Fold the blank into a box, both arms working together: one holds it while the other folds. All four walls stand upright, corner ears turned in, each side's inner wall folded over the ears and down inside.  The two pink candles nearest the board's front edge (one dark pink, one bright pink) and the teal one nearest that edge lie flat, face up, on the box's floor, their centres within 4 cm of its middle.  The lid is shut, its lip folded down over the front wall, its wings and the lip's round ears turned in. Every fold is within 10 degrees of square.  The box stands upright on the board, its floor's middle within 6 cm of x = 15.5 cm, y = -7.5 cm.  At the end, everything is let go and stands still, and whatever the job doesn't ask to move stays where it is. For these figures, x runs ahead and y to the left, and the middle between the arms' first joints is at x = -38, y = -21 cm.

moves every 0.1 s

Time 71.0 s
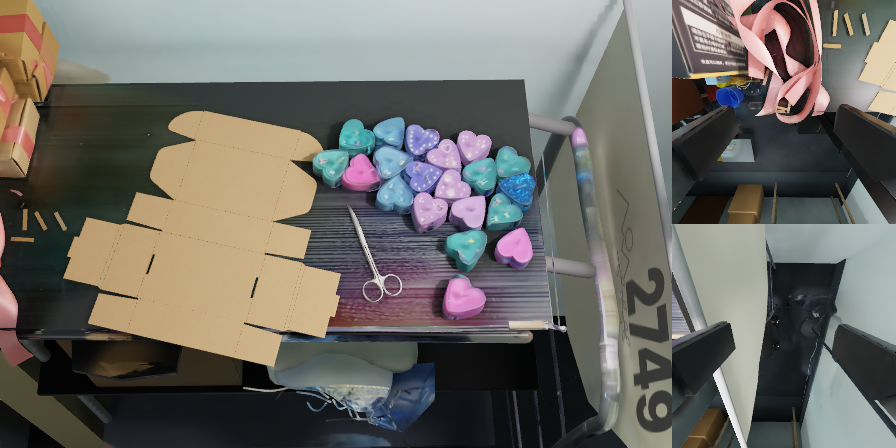C565 R607711343500600500600500502080e615693280 L394712336498600499600502501080e391695273

R494495500 L509501502499501499494
R489489501 L515501505498502498494
R478479502 L531503510495504495483
R470472502 L544505514493506493485
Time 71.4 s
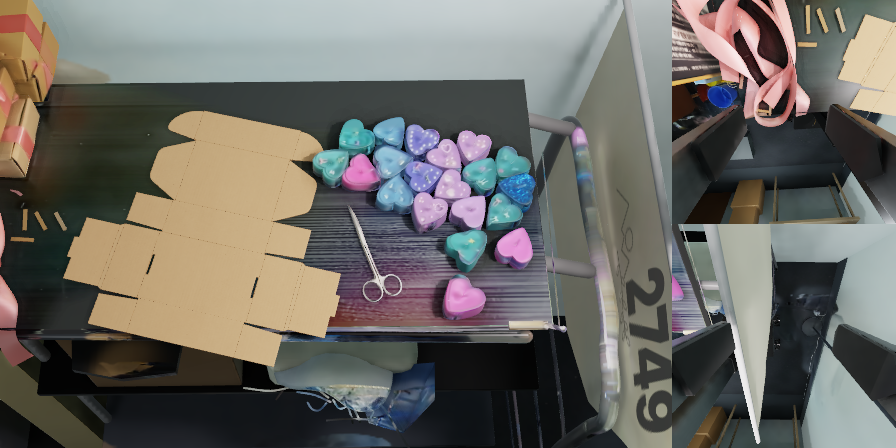C565 R600705342500600499600500501080e611692284 L405715339504600492600496496064e397693277

R463478503 L549505515493507493480
R459486503501499500500 L550505515493507493484
R456494503501499500495 L549505515493506493479
R453499503501499500495e477497505 L550505515492506492483
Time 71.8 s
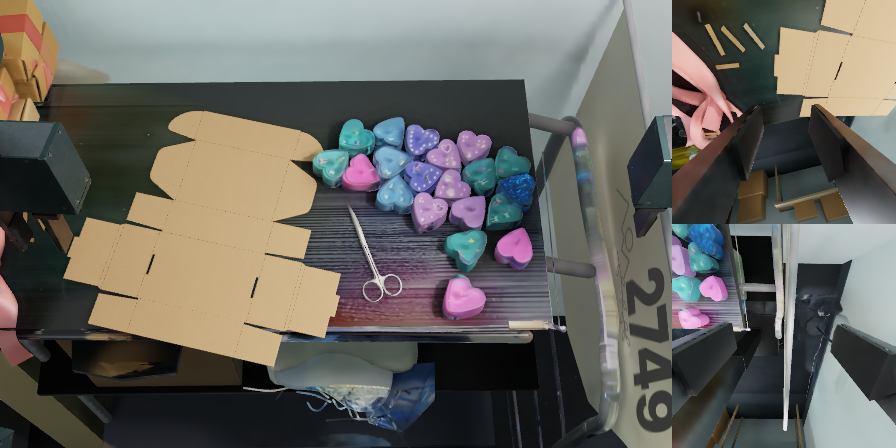C565 R582700342501600499600499502077e601689288 L427718345514597479598483487035e407688286

R452502502501499501494e477497503 L549505515492507492479
R453502502501499500495 L549505516492507493483e509476526
R452502502500499500494 L547506516493506493484e504473527
R452501502 L543507517494506494488
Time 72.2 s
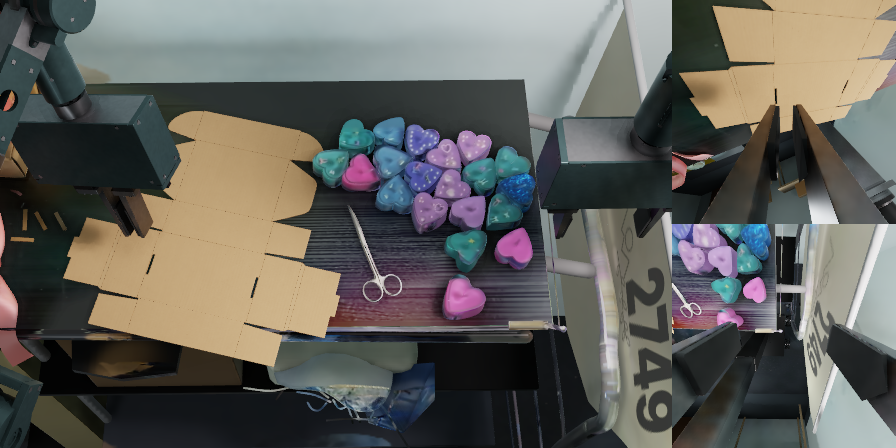C565 R562701342500600499600500502070e589687289 L450722351523591466593469481008e413678296

R453501502501500500495 L532510518496504496490
R455501502 L521511520498502498494
R466501501 L511509517e496476519
R478500501e494495504 L504506513e491483514
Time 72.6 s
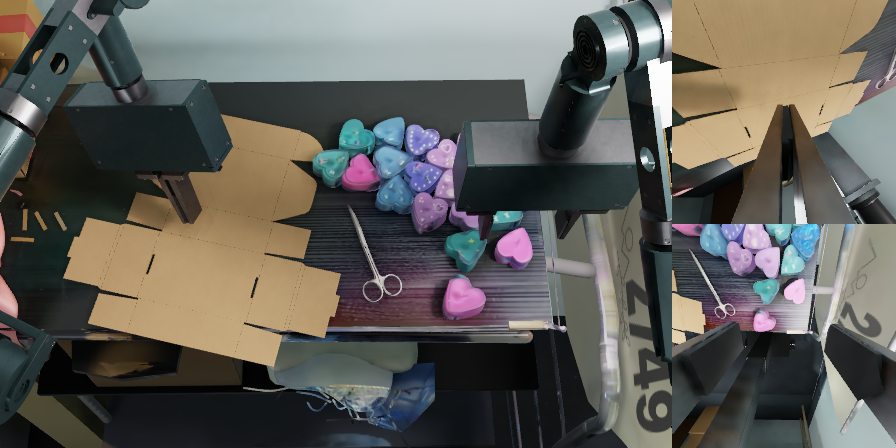C565 R545701342500600500600500503067e579685289 L461727357526589462591464479000e417668304

R490500501e501497504 L496503508
R499500502 L496499504
R501500502 L496498503
R501500502 L496499503
L496499503
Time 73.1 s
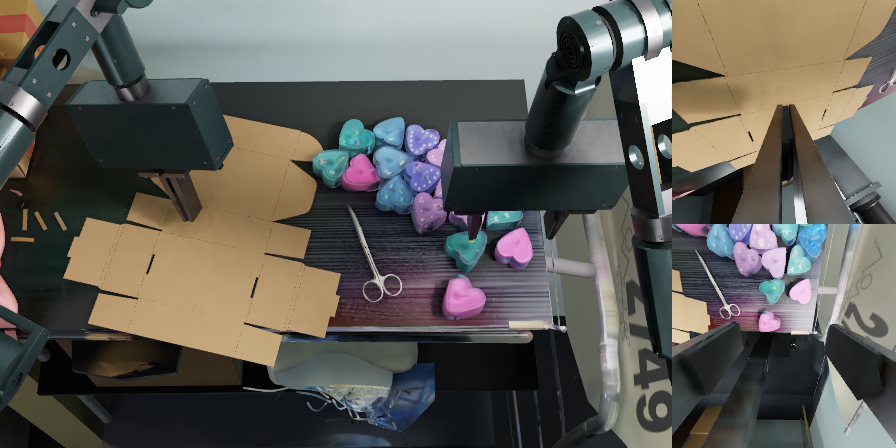C565 R543701342500600500600500503067e579684290 L460728358525589461591465479000e416666305

L496498503
L498499502
hold
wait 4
R491501499501495504500 L500505501
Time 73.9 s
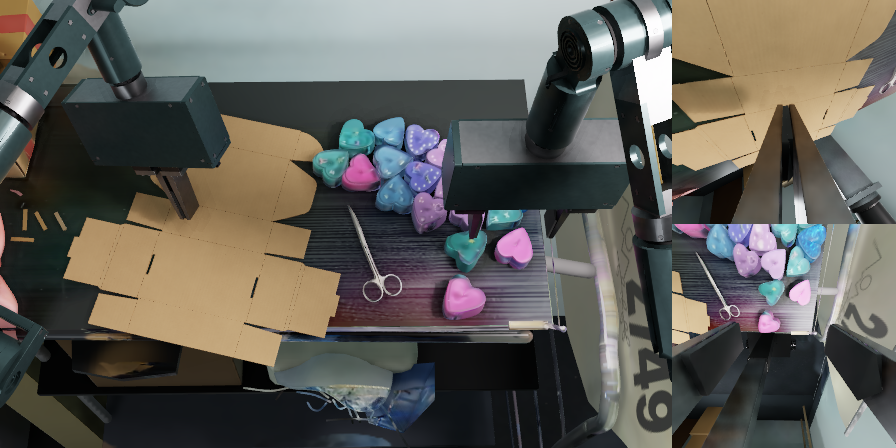C565 R543702343499600500600501504067e579685289 L460728359525589462591465479000e415666305

R483503498503491509500 L499510502
R468507495506485515500 L499513502
R457510494508480520500 L500513502
R454511492509478522500e512519476 L500509500e492496504
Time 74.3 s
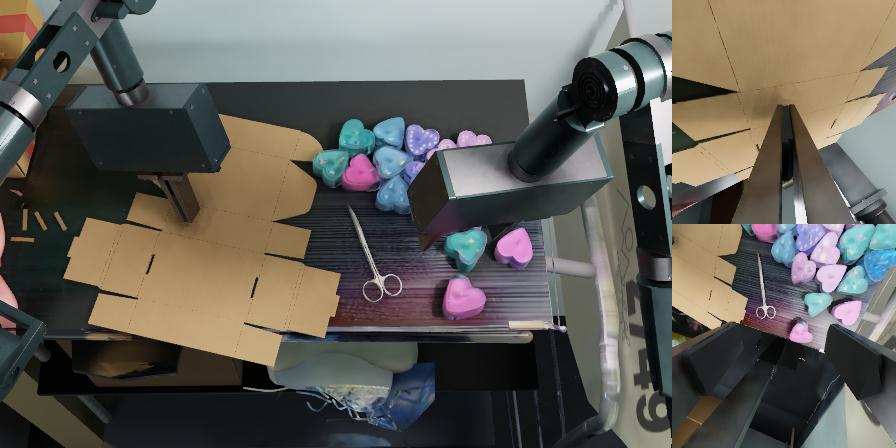C565 R527704341473596507592524529067e580691281 L460733359526589462591465479000e415665306

R452511491510477522500e516518476 L500507500e490497504
R460513489514478515495 L497505500
R463513487519480510495 L499503500
R468513484524481503492 L500502500
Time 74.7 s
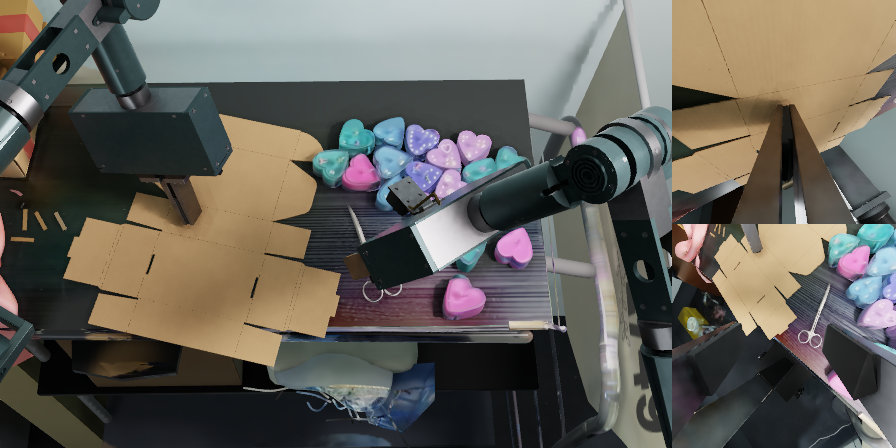C565 R509708337449585517571530564062e587698270 L459734360525589462591465479000e413664307

R472513482528483499493e529514472
R473513481529483498493e534512473
R473514480529483498494 Le492497503
R473513479530483498492 Le491496504
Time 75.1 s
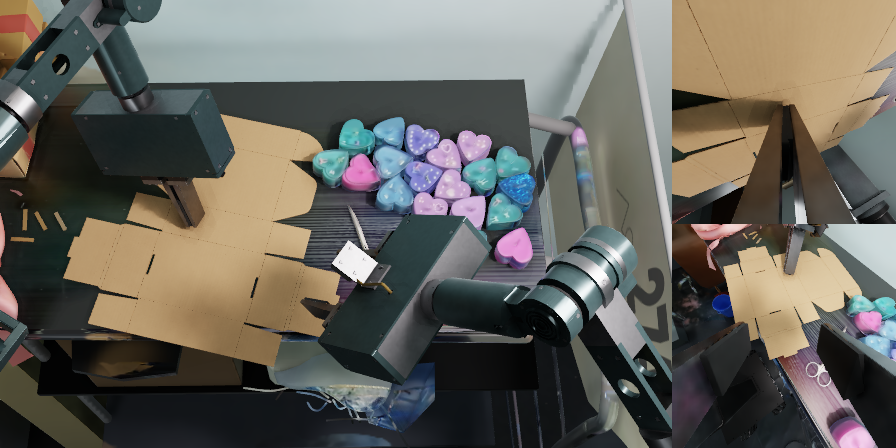C565 R497713331443572540552494585052e599702259 L460735359525589462591465479000e412664307

R473513479530483497494 L497501501
R473514479529483497492
R472513479529483498494e528498491
R473514480529483498493e524497496
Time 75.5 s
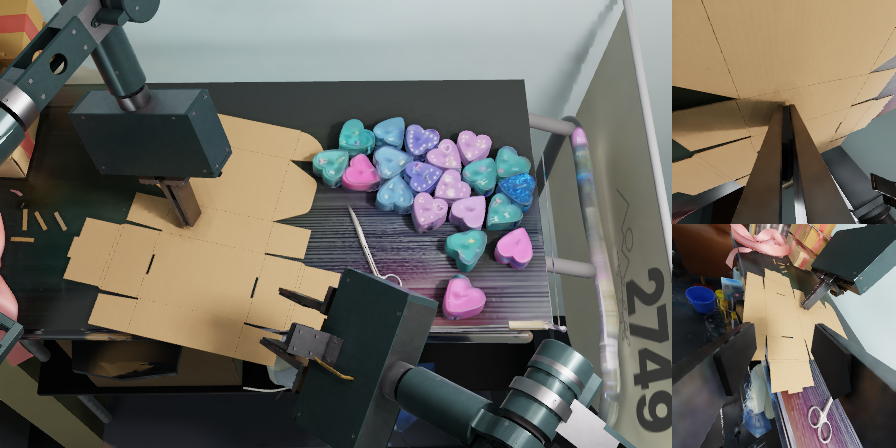C565 R485716323432550553530453583043e610703253 L459735359525589462591465479000e411664307

R473514481529483498494
R474516485521487498495 Le493496503
R474518489515491498500 Le492496503
R473517496508496499500 L498500500
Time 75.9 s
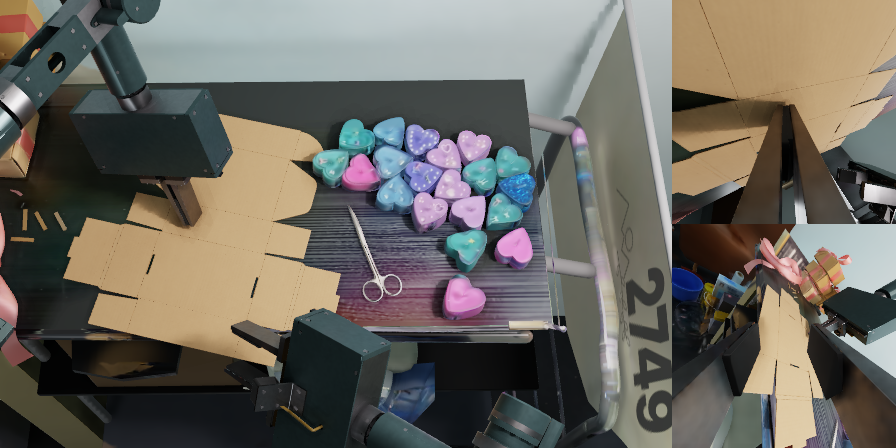C565 R474723318423536554516430569038e612703252 L459735360525589462591465479000e409663308

R473517499
R479513500
R486508500
R493504500
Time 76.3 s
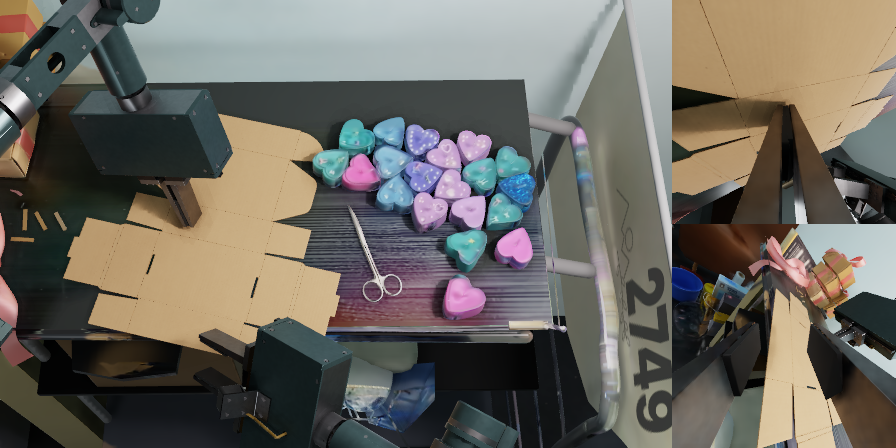C565 R467728318423535553516429569038e604704250 L459735359525589462591465479000e409663308

R498501500
hold
hold
R500504500 L500501500
R500508501 L500502500
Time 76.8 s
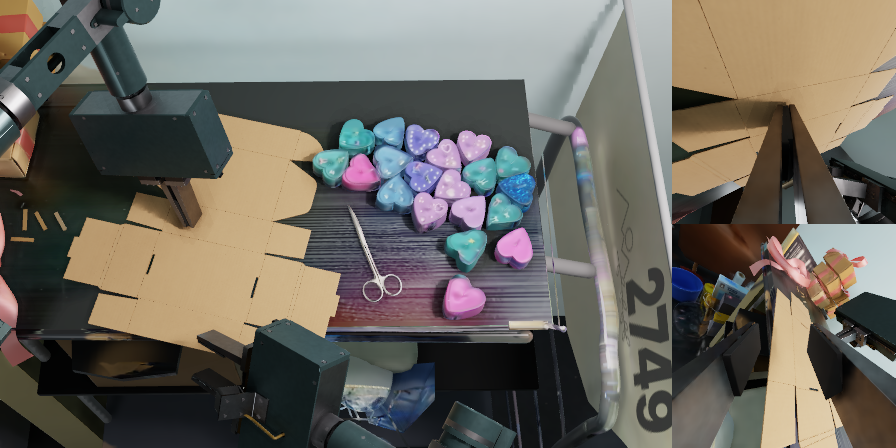C565 R466729318423535553516429569038e603704250 L459735359525589462591465479000e409663308

R501512503
R501515505
R503512510
R504507514
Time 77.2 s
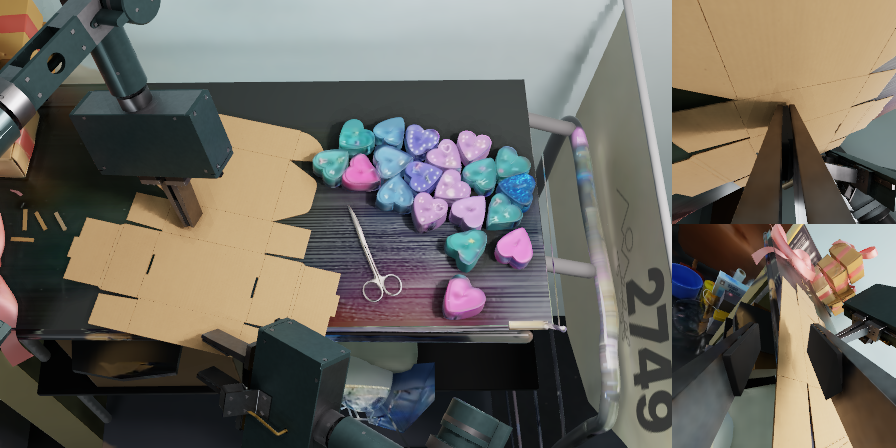C565 R467734321423535553515429569038e603704252 L459735359525589462591465479000e409663308

R503503513 Le495495503
R502502510 Le494495504
R502497506 L497500501
R501492504
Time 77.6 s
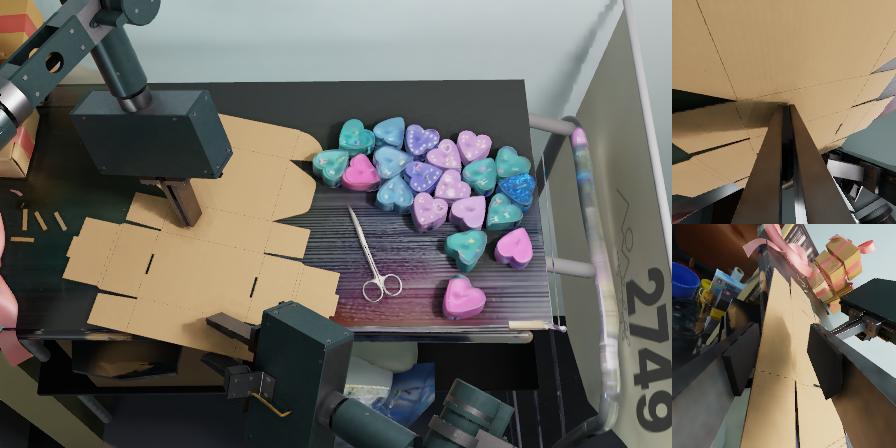C565 R467734324423535553515429569038e604703256 L459735360525589463591466478000e408662309

R501483505500500500493
R502476507500500500493
R502474510500500500487
R503476512500500500488
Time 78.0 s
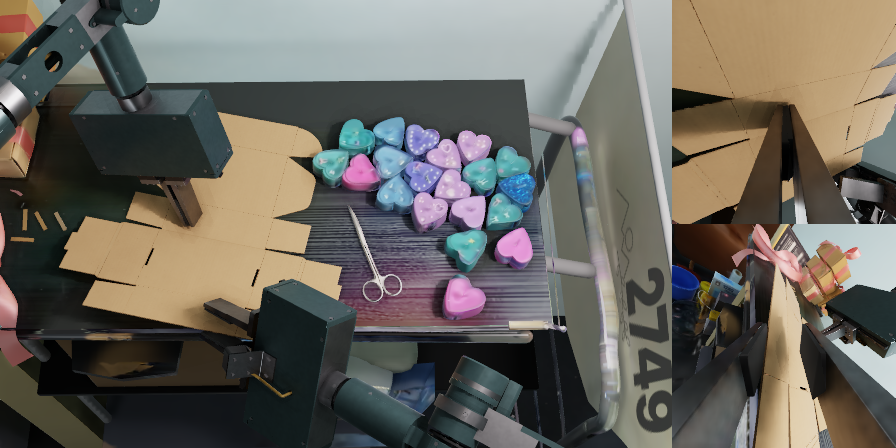C565 R468724327423536553515430569025e606701262 L459735359525589462591465478000e407661309

R504477514499500501485
R504478516497500501488
R504480518490500503493 Le496495503
R505481521484500505495 Le495495503
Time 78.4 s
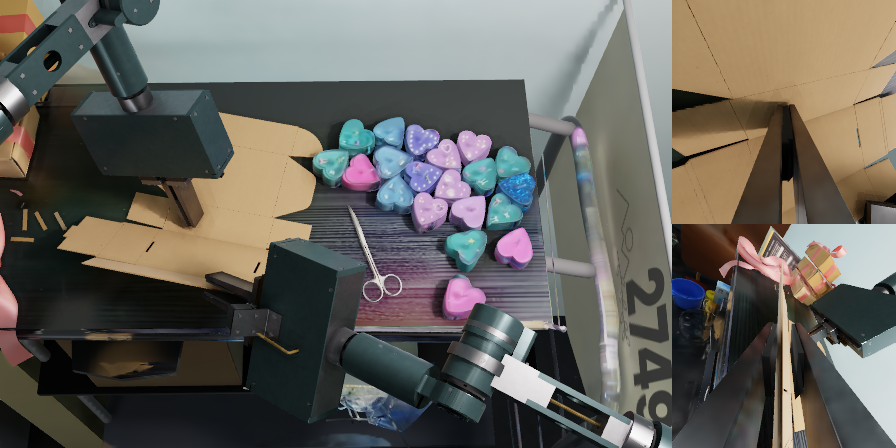C565 R469716334422539548517439577009e608696273 L460735359525589462591465479000e407661309

R506483524480500505500
R506485525476500506500
R507488527475500506500
R508491528475500506500
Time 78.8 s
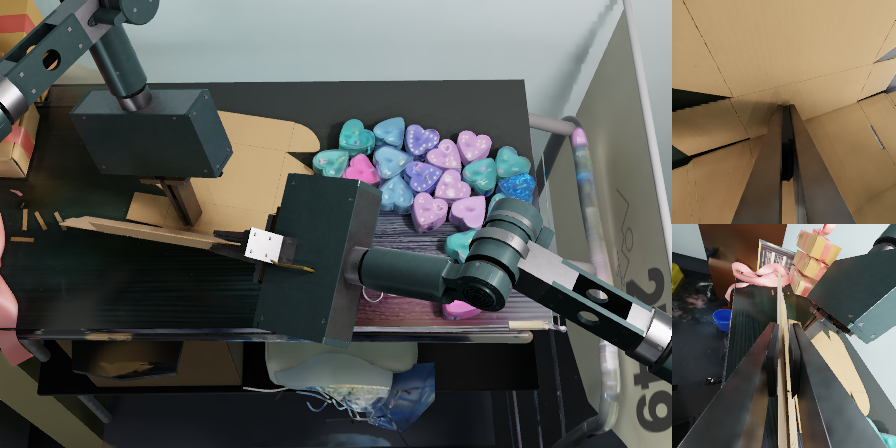C565 R471711343418548531521475594007e611686290 L459735360525589462591465478000e406660310

R508494528476500506500
R508496528475500506500
R505498521481501504500
R504500515488501502500
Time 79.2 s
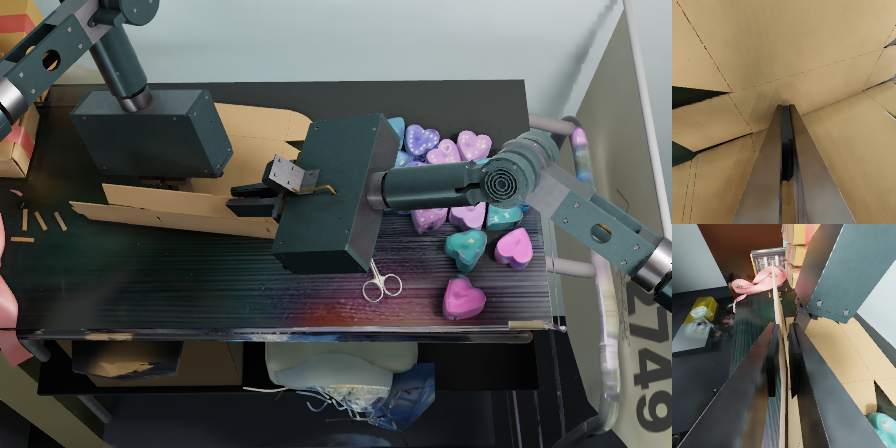C565 R475710353415550516522507597007e609680296 L460735360525589463591465479000e406660310

R501499506493500502494 Le497496503
R500499503499500501494 Le497496503
hold
hold
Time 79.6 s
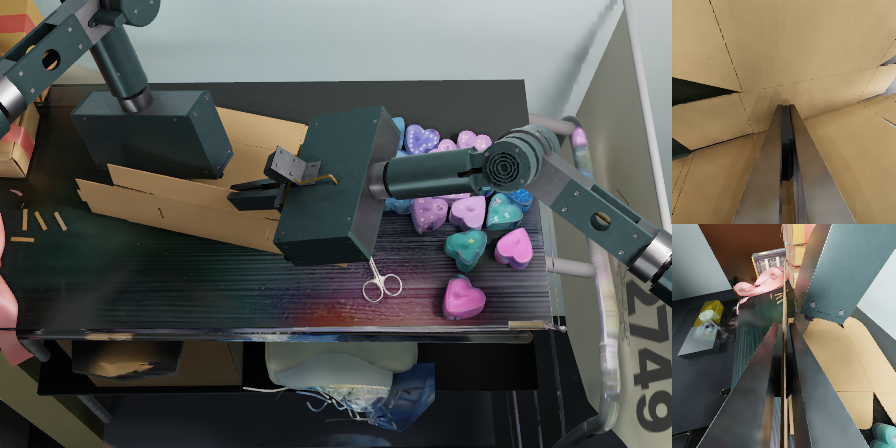C565 R475710354414550513521511597002e608680297 L459735359525589462591465478000e405659310

hold
L500488504501500500500
L499475509502499499500
L493459513508499496500
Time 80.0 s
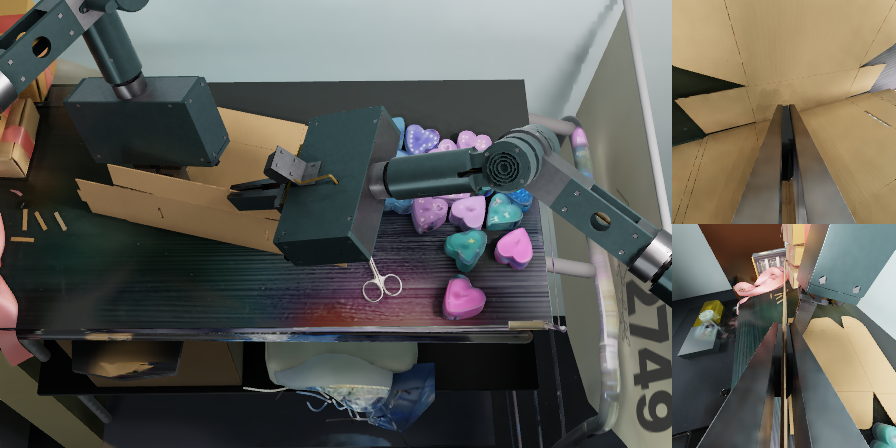C565 R475710354414550513521511597002e608680297 L459728362526590465591465478000e401659310

L487447514513500494500
R498497497505499499499 L474452511517500493500
R495494494509498498499 L465461507519499492500
R491494489517494497499 L453473499522500492500
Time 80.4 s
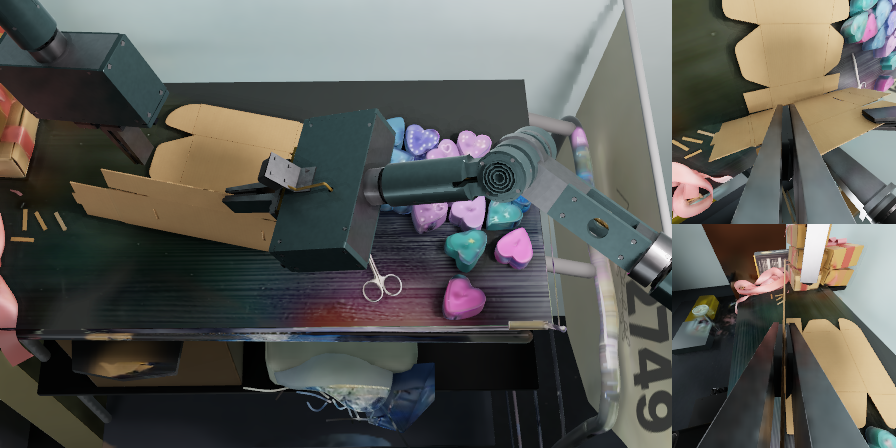C565 R473708352415550516519499598002e609680297 L447708366536593491587463468000e380665301

R488495487524492495499 L447481494524502491500
R490500486525492496499 L455495482525509490500e444534439
R492502487526491497499e502509490 L462509473525514491500e452535428
R495507489526491497499e504510488 L473519476526516491500
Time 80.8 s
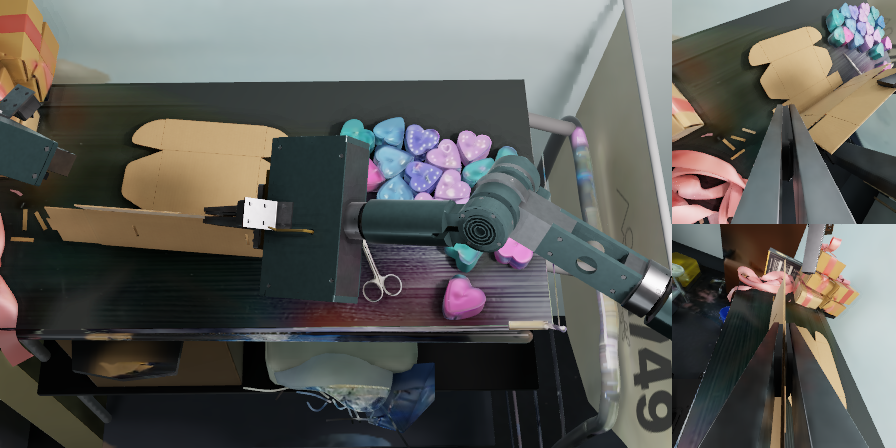C565 R469707347414545525505460591002e610681295 L430706360551584521575469442000e358678276

R496507492526492498499 L480525483527517492500
R499511495527492499499 L487529492528517492500
R500512497527492500499 L491531498528516491500
R501513499520494500499 L494526499521511493500
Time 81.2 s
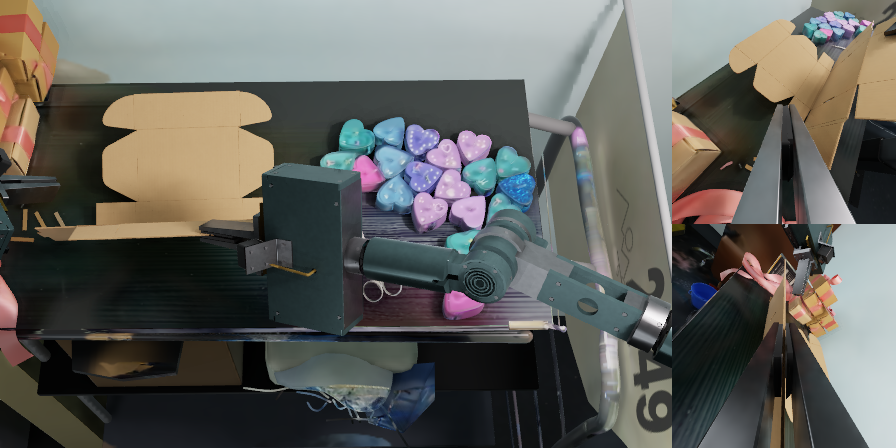C565 R468711345411533530496428569002e613682293 L424717358567564538555492417000e351686251

R501510500514496500499 L496519499515508495500e508513475
R502511498505498499499 L500509499508505497500
R501513493497499499499 L500504499
R501515490487500499499
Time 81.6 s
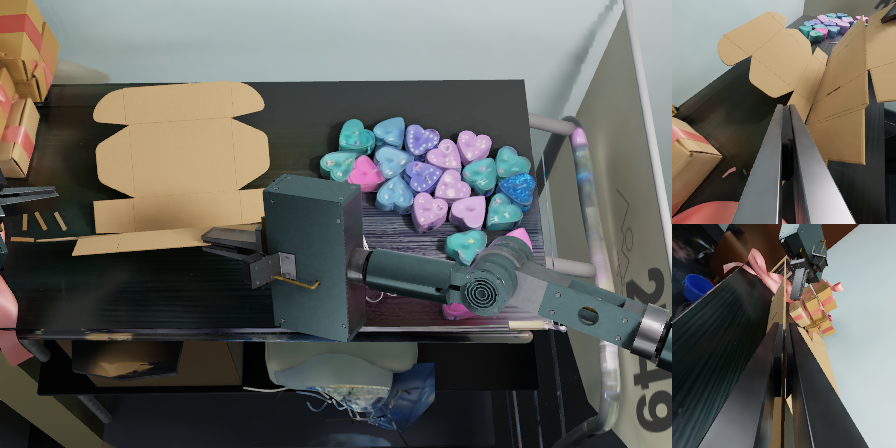C565 R468715343410533528494425566002e614681294 L423720358571557541550500413000e354689246

R501518488481500498499 L502500499
R501515492477500498499e494502499 L502499499
R500510494474501499499e491502501 L502499499
R500509496473501499499
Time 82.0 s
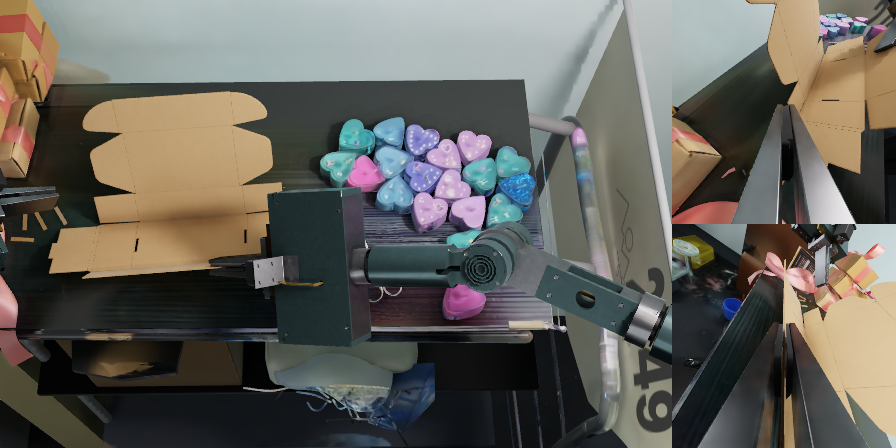C565 R469723339412545514491454589002e611681294 L424720358571557541550500413000e354689245

R500512497473500498499
R500513501473500498499
R499516501472500498499
R499513503479501499499e478502500
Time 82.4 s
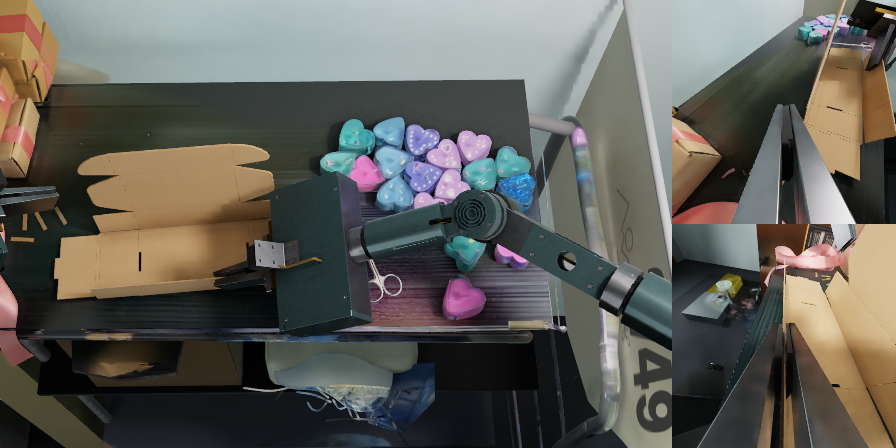C565 R469729339414550495490493599002e604680297 L424720358571557541550500413000e354689245

R499509503486501499499e482503498
R499505501492501500499
hold
hold
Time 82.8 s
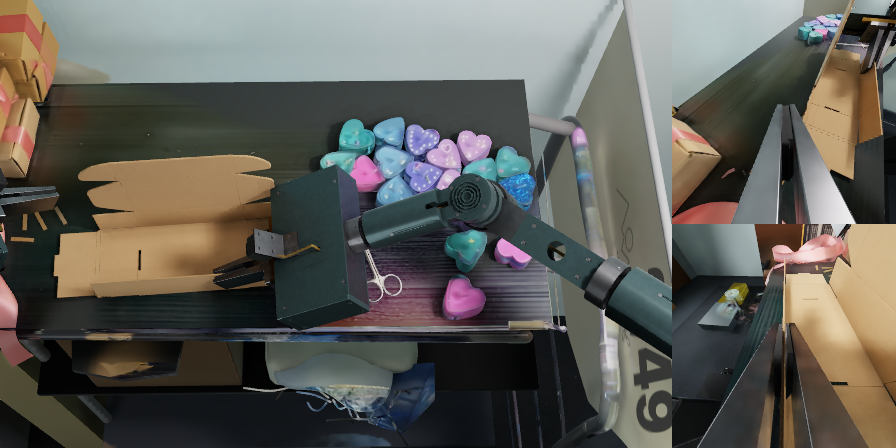C565 R469730340414550491491503600002e600681296 L424720358571557541550500413000e354689246

hold
hold
L506509503
L511518506
L520523508
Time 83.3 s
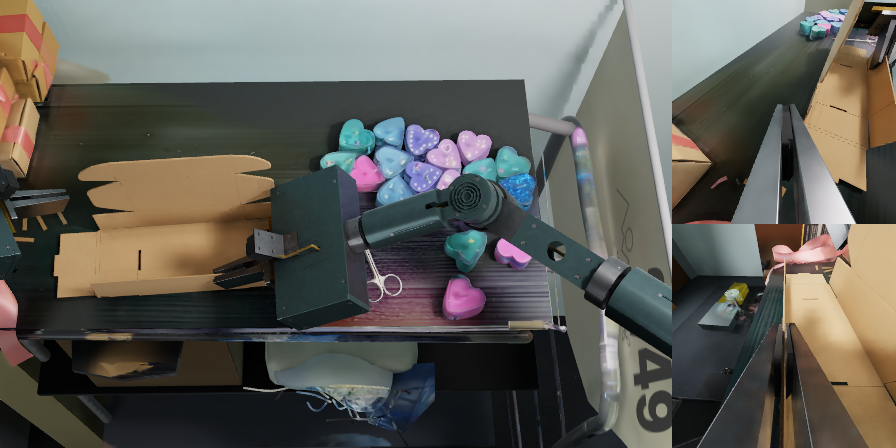C565 R469730340414550491491503600002e600681296 L426725360571557541551500414000e356691247

L527524511
L526516504
L521507497
L511503488
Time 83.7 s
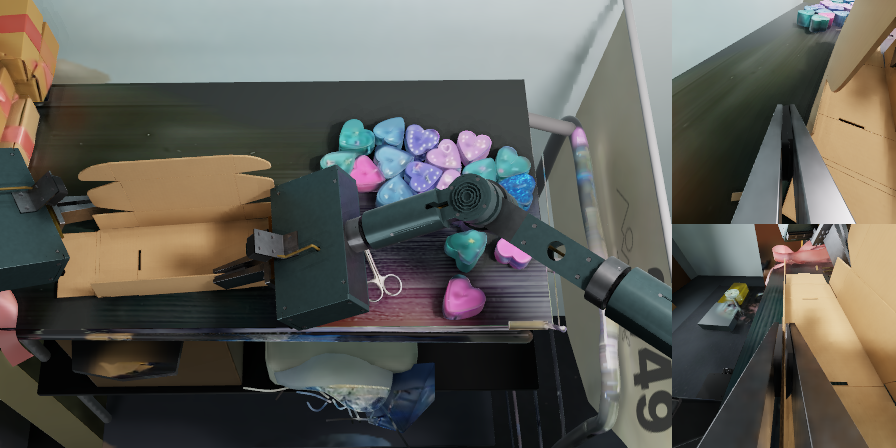C565 R469730340414550491491503600002e600681296 L436731361571557541550500413000e361694248

L504502481
L503502478
L505502479
L511501482e508507484
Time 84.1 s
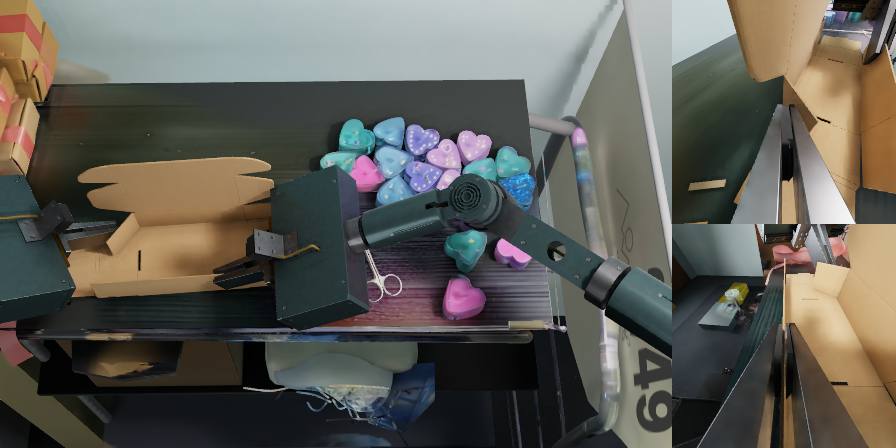C565 R469730339414550491491503600002e600681296 L438731353571557541550500414000e362695241

L515501485e511508487
L514500490
L511501494
L506500498
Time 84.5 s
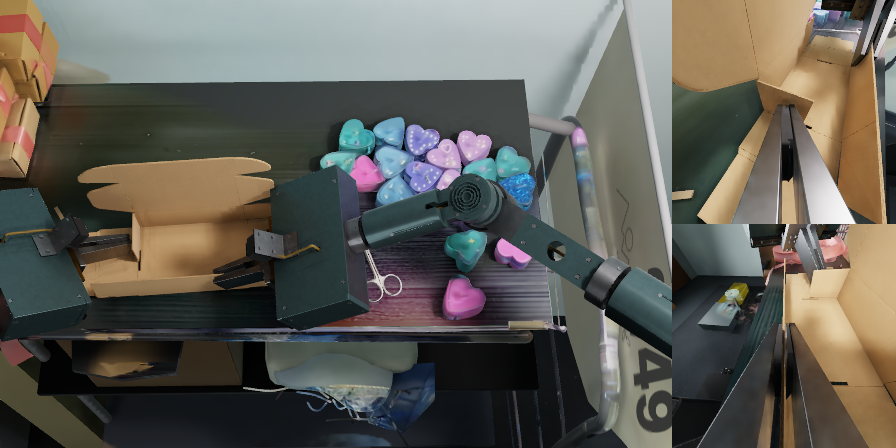C565 R469730339414550491491503600002e600681296 L442731350571558541551500414000e364697238

L502500499
L492499496
L484498493
L476498489500507501500
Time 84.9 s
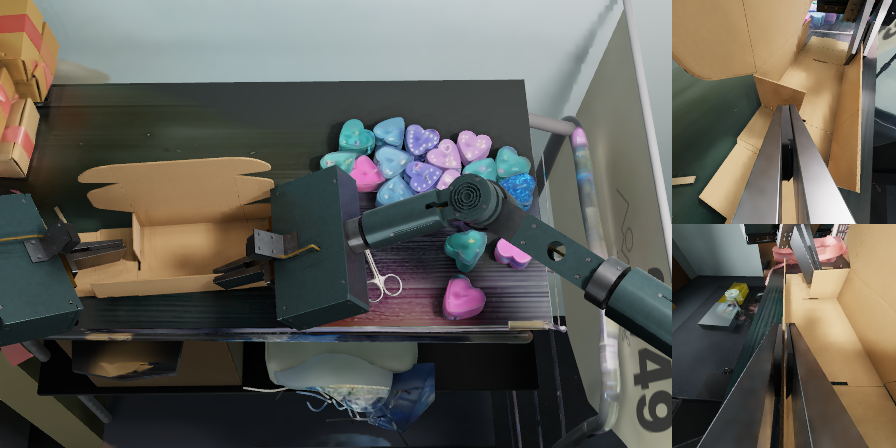C565 R469730339414550491491503600002e600681296 L440731346573557539548499412000e362695238

L472498486499515502500
L472498487499523504500
L476498487500530504500
L484497484501521503500
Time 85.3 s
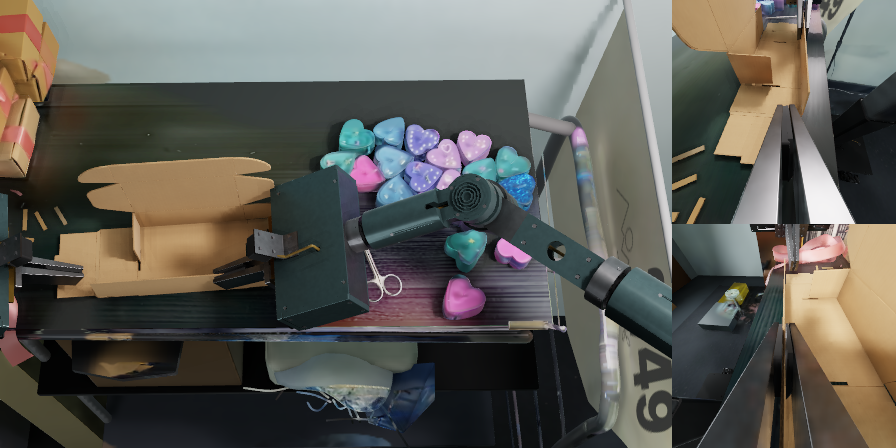C565 R469730339414550491491503600002e600681296 L429730339579560512516500401000e351687247

L491498478500510502500
L505502474499505501500e500504486
L515503480e506509484
L525502490
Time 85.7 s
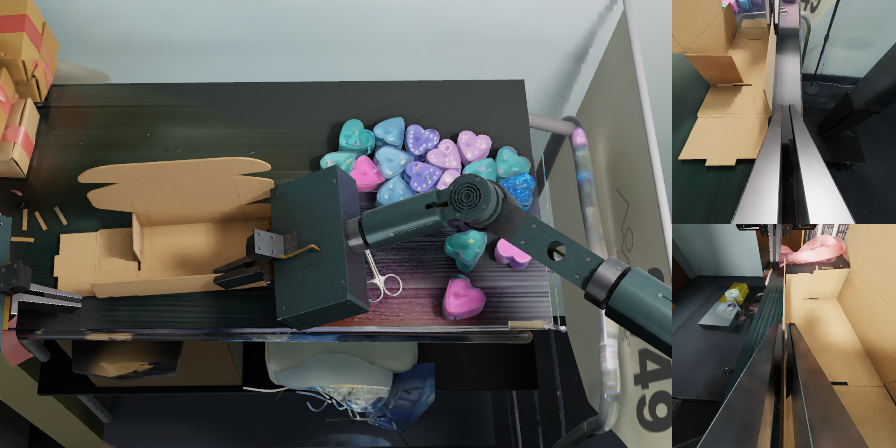C565 R469730339414550491491503600002e600681296 L432731331578562507509499400000e350687245

L527502500
L519500509
L509500515
L503501519
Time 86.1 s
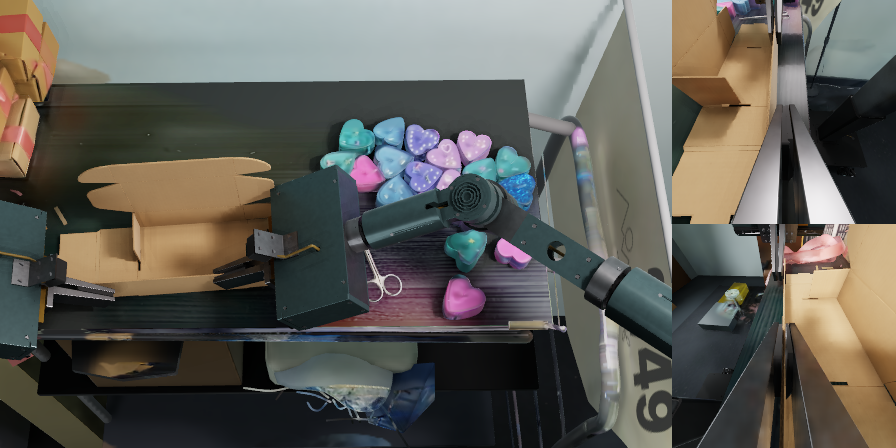C565 R469730340414550491491503600002e600681296 L439731335579562506508499400000e354689250

L502500520
L506500519
L511500516
L511500511
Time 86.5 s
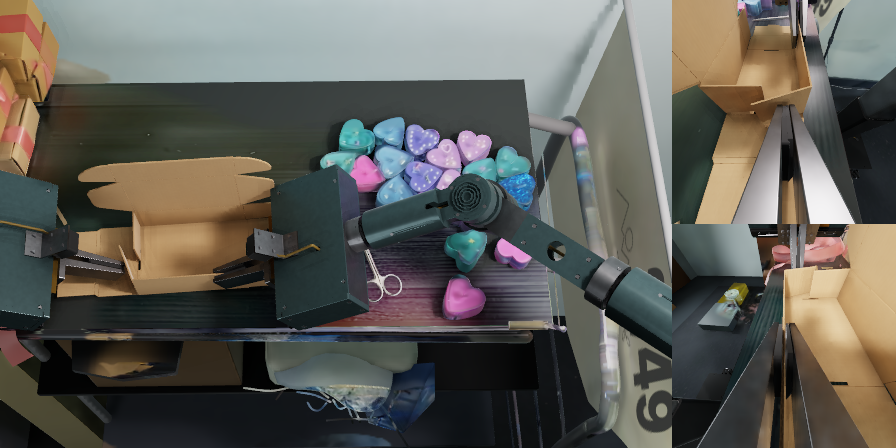C565 R469730340414550491491503600002e600681296 L442731342578562506509500400000e357689256

L510499507
L505499503
hold
hold
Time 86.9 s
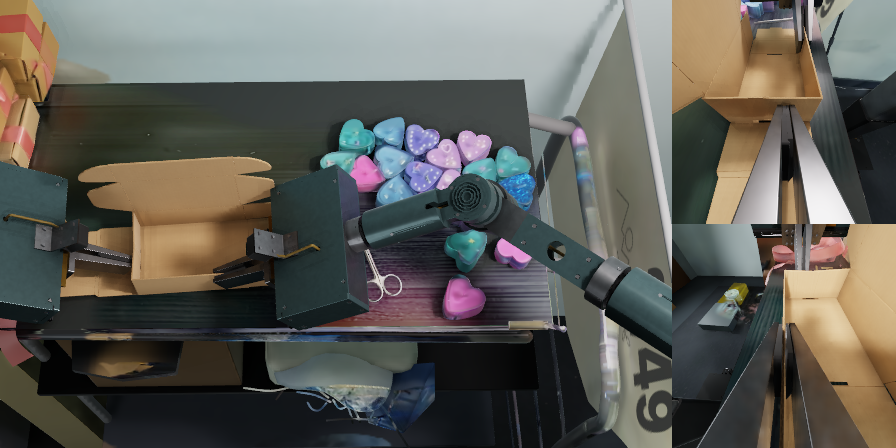C565 R469730340414550491491503600002e600681296 L444731343578562506508500400000e358689258

hold
L495498500496494502500
L490496499493489505500
L482492498487481509500
L474490497481474512500
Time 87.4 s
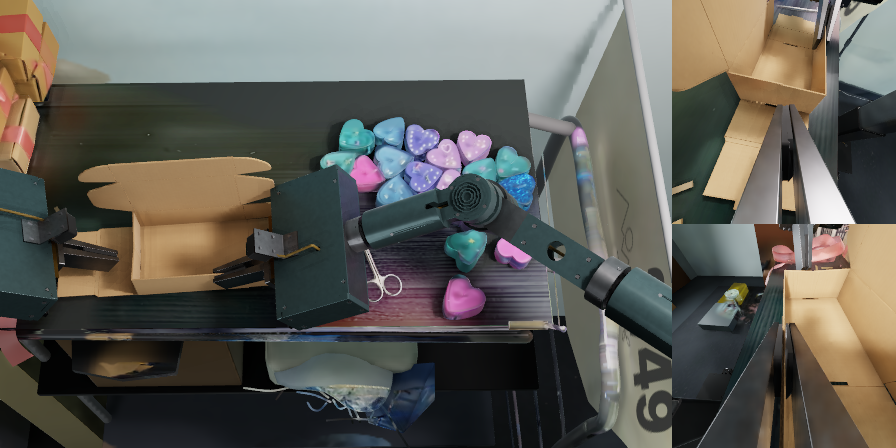C565 R469730340414550491491503600002e600681296 L438729343570571513533485407000e356688255

L475491496479472509500
L477492497480469506500
R498495500501500494499 L480496496481467501500
R496490500501500488499 L482498495482466498500
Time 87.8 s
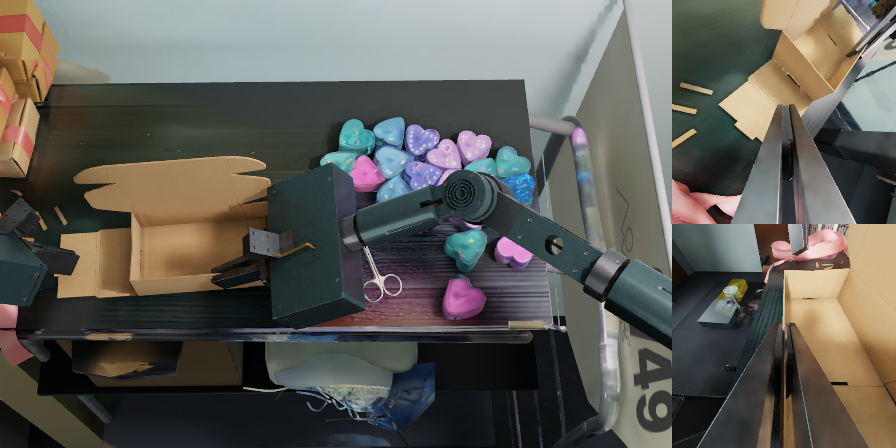C565 R468729339417555491492503600002e598676299 L428726341557580519572463441000e354688251

R492482499502499478499 L482500495482466498500e514515479
R488476500502499470499 L483500495483465497500e519517482
R482471501503499469499 L483502499483469497500
R480475500503500468500 L483505501483473497500
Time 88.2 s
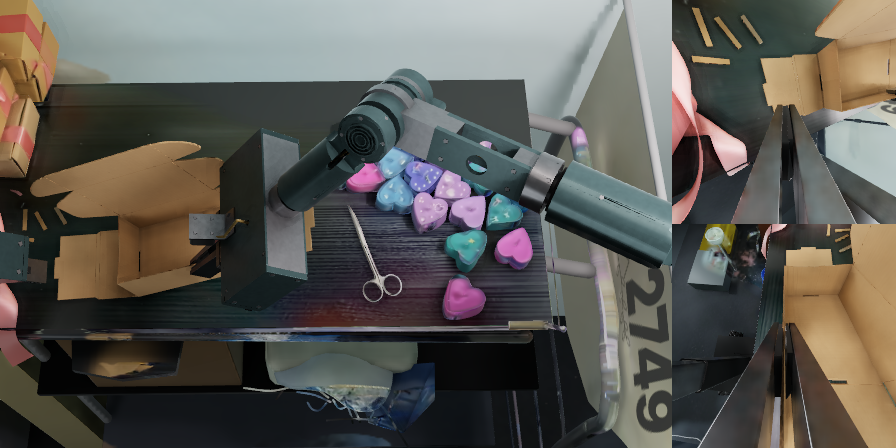C565 R464721339448585493492504600002e583655312 L420727340550584524587450493000e359693245

R482479501503500477500e434459499 L487506506489484498500
R486486500502500484500e448474490 L491508508493494498500
R494496498500500499500 L495505505496498499500
R502503499500500511500 L498501502
